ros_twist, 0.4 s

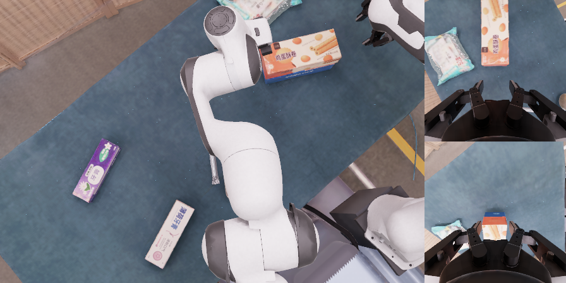R 481 -477 182, 11 24 -96, -92 39 0, 61. L 611 -169 183, -10 -24 -97, -92 40 0, 56. Camera 342 156 1482, 11 -8 -99, -60 -80 0

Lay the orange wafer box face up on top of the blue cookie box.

right_twist: {linear: {x: -0.003, y: -0.005, z: 0.040}, angular: {x: -0.01, y: -0.01, z: -0.01}}
right_gripper: {position: 0.085}
left_twist: {linear: {x: 0.002, y: 0.004, z: 0.041}, angular: {x: 0.00, y: 0.00, z: 0.00}}
left_gripper: {position: 0.085}
